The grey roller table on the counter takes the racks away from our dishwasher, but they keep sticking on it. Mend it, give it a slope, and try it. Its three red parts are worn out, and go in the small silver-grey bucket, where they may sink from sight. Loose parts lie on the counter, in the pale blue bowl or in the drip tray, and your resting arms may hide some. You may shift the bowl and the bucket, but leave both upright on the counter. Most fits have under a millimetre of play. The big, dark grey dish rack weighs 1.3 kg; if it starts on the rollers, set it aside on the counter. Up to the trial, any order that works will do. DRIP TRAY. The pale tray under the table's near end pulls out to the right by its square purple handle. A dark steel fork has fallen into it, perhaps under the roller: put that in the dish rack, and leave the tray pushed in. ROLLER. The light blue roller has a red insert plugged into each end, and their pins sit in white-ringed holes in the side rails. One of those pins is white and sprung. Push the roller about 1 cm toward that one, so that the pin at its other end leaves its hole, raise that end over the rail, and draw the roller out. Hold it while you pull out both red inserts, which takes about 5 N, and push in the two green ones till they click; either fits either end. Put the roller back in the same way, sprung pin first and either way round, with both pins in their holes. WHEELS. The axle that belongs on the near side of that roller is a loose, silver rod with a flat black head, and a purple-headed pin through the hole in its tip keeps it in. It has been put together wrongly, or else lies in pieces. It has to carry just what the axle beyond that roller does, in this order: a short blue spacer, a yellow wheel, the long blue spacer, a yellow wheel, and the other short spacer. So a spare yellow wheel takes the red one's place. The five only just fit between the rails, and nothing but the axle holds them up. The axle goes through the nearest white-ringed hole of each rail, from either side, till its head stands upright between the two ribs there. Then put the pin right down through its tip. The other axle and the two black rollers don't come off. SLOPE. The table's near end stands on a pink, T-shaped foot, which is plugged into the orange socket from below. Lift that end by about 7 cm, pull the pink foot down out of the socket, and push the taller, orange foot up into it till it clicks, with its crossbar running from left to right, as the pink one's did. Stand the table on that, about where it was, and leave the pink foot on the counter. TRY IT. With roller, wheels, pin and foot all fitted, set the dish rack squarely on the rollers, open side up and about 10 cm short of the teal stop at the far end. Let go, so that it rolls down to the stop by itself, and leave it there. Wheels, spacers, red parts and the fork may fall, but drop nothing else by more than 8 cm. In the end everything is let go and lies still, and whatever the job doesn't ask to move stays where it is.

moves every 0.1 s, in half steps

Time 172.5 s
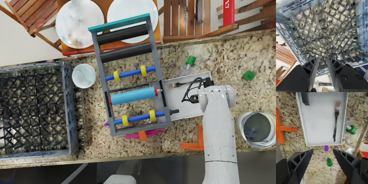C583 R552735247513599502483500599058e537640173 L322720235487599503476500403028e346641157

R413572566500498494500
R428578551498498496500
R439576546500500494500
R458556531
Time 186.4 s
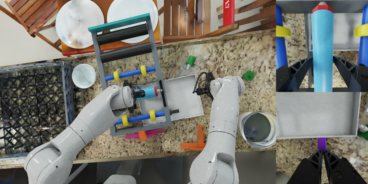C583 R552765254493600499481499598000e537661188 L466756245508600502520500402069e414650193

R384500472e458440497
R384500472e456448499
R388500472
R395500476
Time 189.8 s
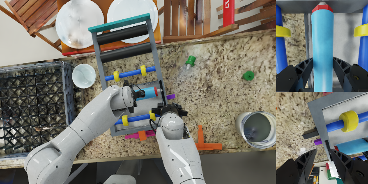C583 R506744239497594535400496502040e526627164 L466756245508600502520500402052e414650193

R477502482513452491500
R485502487508468495500
R489502491506480498500
R494500498504492498500
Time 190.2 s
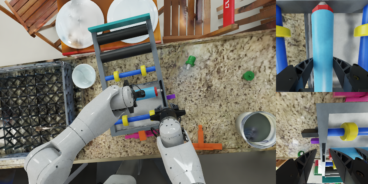C583 R503745237492591540402500481040e528626162 L466756245508600502520500402052e414650193

hold
hold
hold
hold
R498510502
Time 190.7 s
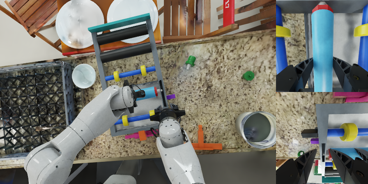C583 R503745237492591540402500481040e527626162 L466756245508600502520500402052e414650193

R498520504
R500534504
R499540508
R500534506
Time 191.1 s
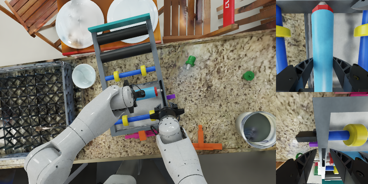C583 R503751238492591540402500481040e527629167 L466756245508600502520500402052e414650193

R500524504
R502512504
R502506500
hold
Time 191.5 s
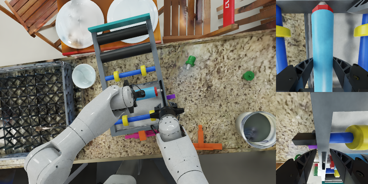C583 R503753239492591540402500481040e527630169 L466756245508600502520500402052e414650193

hold
hold
R500500500498500500460
R500500500498500500460
R500500502500500502475
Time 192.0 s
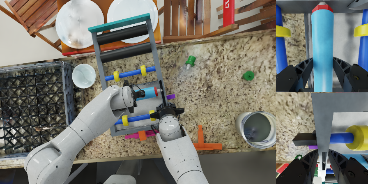C583 R503753239493592540402500481024e527630169 L466756245508600502520500402052e414651193

R500500502500500502477
R498500502500500500477 L508500501
R496500500500500500477 L518500503
R494500500 L522500504
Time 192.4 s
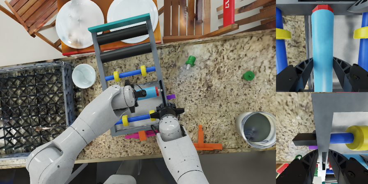C583 R503753239492592540402500481024e527630169 L467756246509600501520500402052e415651194

R492500499 L522498504
R492500499 L514498501
R494500500 L508498501
R494500500 L504498500
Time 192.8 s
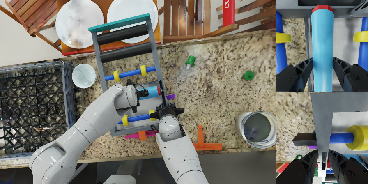C583 R503753239493592540402501481024e527630169 L469756246508600501520500402052e417652194

R492500499 L504498500
R492500499 L504498500
R494500500 L504498500
R494500500 L504500500
R492500499 L504500500
R492500499 L504498500
R494500500 L504498500
R494500500 L504498500
R492500499 L502490500499500508490
R492500499 L500484500497500514490
R494500500 L500482500497500516490
R494500500 L496480500499500516490
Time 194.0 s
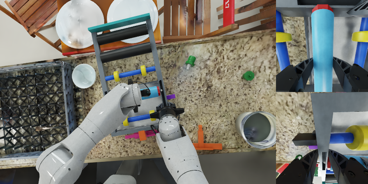C583 R503753239493592540402501481024e527630169 L468753246499600499520499402052e422653192

R492500499 L492482499499500514490
R494500500 L488484499499500512490
R494500502 L482486499499500508490
R496500502 L474488496
